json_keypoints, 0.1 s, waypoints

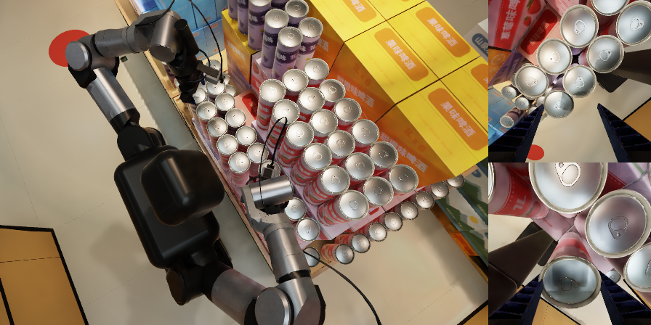R 245 -120 214, 8 7 -99, 72 -69 1, 78. L 245 329 297, 14 -14 -98, -71 -70 0, 90. Camera 132 -195 1145, 14 25 -96, 87 -50 0
{"right": {"points": [235.5, -129.2, 332.9, 210.1, -86.7, 213.2, 280.7, -154.0, 214.0]}, "left": {"points": [228.3, 345.6, 414.9, 206.1, 290.3, 297.2, 284.5, 366.9, 297.4]}}

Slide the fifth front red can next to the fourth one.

{"right": {"points": [239.7, -102.8, 332.9, 218.5, -63.3, 213.5, 279.8, -124.1, 213.7]}, "left": {"points": [228.5, 346.0, 413.9, 205.7, 290.1, 296.2, 285.2, 367.9, 296.4]}}
